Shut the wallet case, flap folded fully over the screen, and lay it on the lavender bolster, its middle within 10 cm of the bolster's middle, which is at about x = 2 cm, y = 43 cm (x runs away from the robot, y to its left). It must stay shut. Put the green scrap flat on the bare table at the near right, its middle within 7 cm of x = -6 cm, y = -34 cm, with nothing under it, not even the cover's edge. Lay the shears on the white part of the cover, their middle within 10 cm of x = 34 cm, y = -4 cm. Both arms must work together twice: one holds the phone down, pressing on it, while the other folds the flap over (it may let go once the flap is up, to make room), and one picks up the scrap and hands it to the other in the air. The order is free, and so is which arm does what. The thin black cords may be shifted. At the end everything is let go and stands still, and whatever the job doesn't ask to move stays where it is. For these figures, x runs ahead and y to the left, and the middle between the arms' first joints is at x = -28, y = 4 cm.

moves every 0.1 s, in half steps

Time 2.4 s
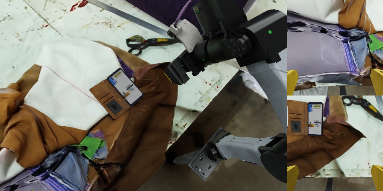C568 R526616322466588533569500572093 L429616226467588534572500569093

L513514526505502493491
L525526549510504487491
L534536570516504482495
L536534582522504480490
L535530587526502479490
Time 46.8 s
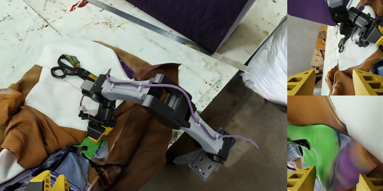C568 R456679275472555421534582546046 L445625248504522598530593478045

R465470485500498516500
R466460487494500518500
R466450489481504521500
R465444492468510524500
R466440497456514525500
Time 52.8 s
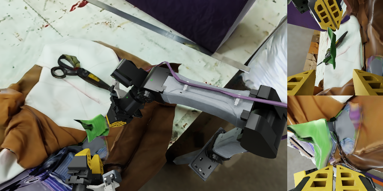C568 R472648283436563456568573505000 L462645262508526596531591473045

R521498506515544467500 L502502522508492506500
R522504508513540469500 L498498520509492505500
R518504509509530477500 L493490513509492505500
R512498508509522485500 L494486512509494505500
R505492509508516494500 L496486514509494505500
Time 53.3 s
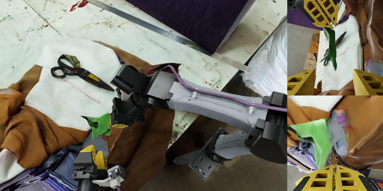C568 R475649283441574469579561496000 L464648265506525597530592474045

R502488506507512499500 L500492513508496504500
R500486503506508501500 L500496513507496502500
R498484501507508502500 L499494511507496502500
R498488501506506501500 L496488511508496504500
R497492503 L495484507508496504500
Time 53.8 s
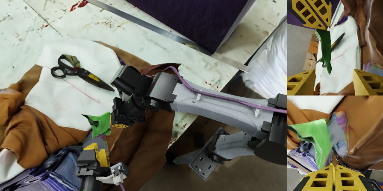C568 R475648283440575473579561494000 L465650266506525597531592474045

R497498505 L494482505508496504500
R497500503 L493482503508496504500
L494484502507496502500
L494484502505496503500
L495486504505498503500
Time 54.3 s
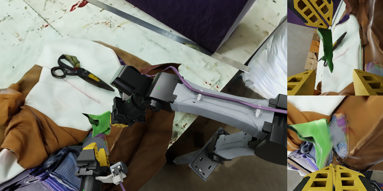C568 R475648284440576474579561494000 L464649267504524597530592476045

L497488503
L498488501
L498492501
L500496500
L500496500
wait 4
L500500513500500497500
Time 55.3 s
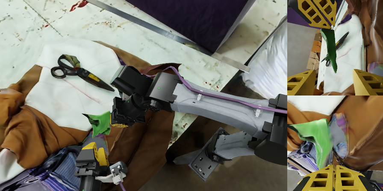C568 R475648284440576474579561494000 L464648267504522597529593477045

L501504527501498494500
L502508540499498493500
L497508547499496493500
L492496548503496495500
L490486544505496496500
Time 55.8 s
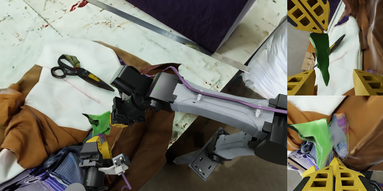C568 R475648284440575474579561494000 L466652273505525597534591475045

L490486539506496498500
L491486528506496498500
L495492525
L495492525503498497500
L496496529
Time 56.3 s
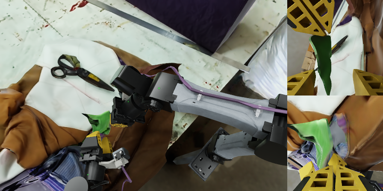C568 R475647284440575474579561494000 L466652276504523597536590477045

L494494531502498496500
L494494528
L494494521
L494492515
L496494514
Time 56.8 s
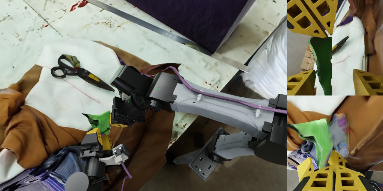C568 R475647284440575474579561494000 L466652279504523597537590477045

L496494514
L496494514
L496494511
L497496505
L498500501
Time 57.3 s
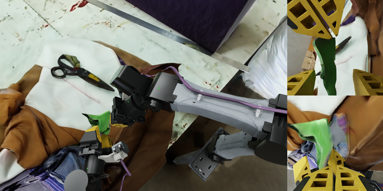C568 R475647284440575474579561494000 L465651280504522597537590478045

hold
hold
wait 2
L500500500500500500460
L500500500500500500460
L500500500500500500476
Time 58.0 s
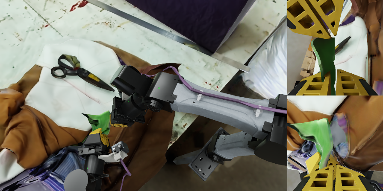C568 R475647284439575474579561494000 L465651280504523597537590478003

hold
hold
hold
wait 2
R501502502500498500540
R501502502500498500540
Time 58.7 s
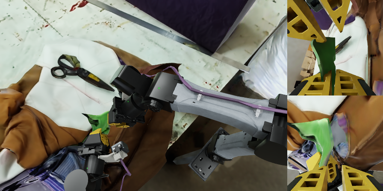C568 R475647284439575474579561494027 L465651280503523597537590478001

R503502500500500500525
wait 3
R518478509
R533458515
R543436522500502503500
R552420530501506507500
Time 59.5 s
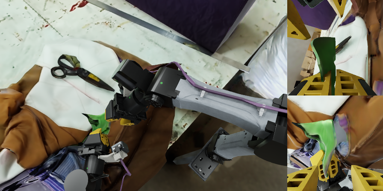C568 R477643287438574474578562494039 L465651280503523597537590478002

R555414535498514517500
R553416537499518524500
R539442522497514518500
R533446525496516521500
R527448533493520526500
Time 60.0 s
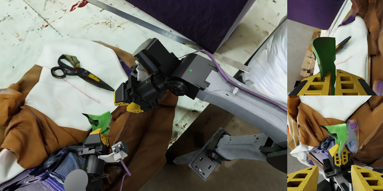C568 R483629294427565482568573488039 L465651280503523597537590478002

R522458531494520521500
R522448536494522528500
R520440540495524532500
R519452536496522527500
R519442539497524531500
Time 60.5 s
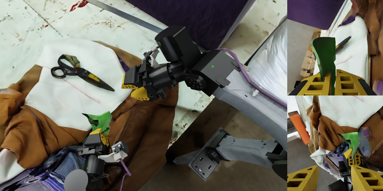C568 R487620303416553492553582478039 L465651280503523597537590478002

R517436540497524534500
R516450536496520527500
R516446536497520528500
R515446534498520530500
R519448536498522530500
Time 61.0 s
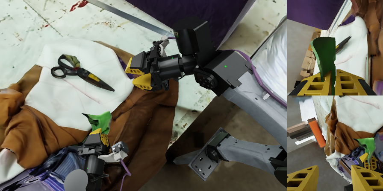C568 R490613310409541502539588472039 L465651280503523597537590478002

R515456524499516524500
R511458520499514521500
R511464520498512520500
R512468521500512518500
R514470517500512516500
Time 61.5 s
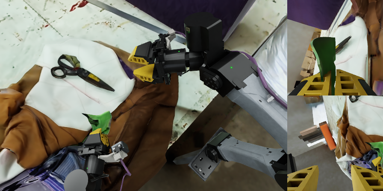C568 R491606315405530510526591468039 L465651280503523597537590478002

R511472514500510516500
R513472513501510514500
R514474514501510514500
R513476513500510513500
R512478508500508513500
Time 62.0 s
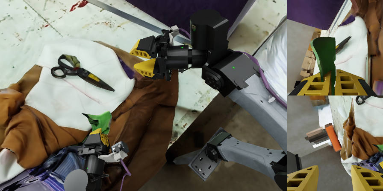C568 R492603317404525514519592467039 L465651280503523597537590478002

R511484504500506510500
R510488502501506507500
R510490502502504506500
R510490502502504506500
R510490502502504506500
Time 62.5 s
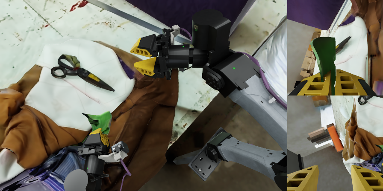C568 R493602318404523515517593466039 L465651280504523597537590478002

R508492501501504504500
R504494499
hold
hold
R500504503
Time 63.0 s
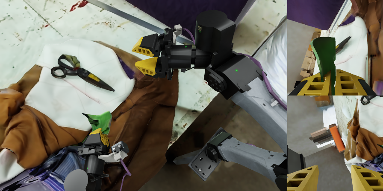C568 R493601318403521516515593467039 L465651280504523597537590478002

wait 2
L527506514498506507498
L552510530497514515498
L571514543495518522498
L544514531495510519498
L535514531495506522498
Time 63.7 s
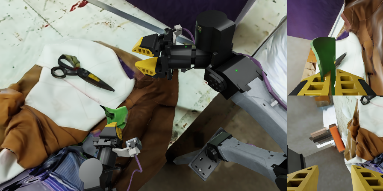C568 R493601318403521516515593467039 L477652286515524596530592473002

L539518532493506526498
L560524542490510529498
L541528528491506523498
L536534528488504523498
L537538529486504524498
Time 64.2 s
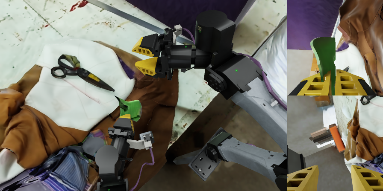C568 R493601318403521516515593467039 L489652293521526594515595471002

L556538540486510527498
L540534527488506523498
L537538527486504521498
L540542530485504523498
L557542539483508524498
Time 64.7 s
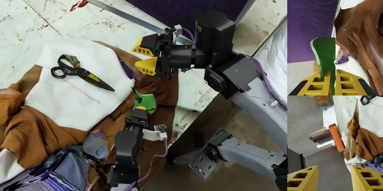C568 R493601318403521516515593467039 L501654301527531591502595468002

L540538527485504520498
L537542524484502521498
L538546528482502520498
L554548538481504521498
L539544525484502518498
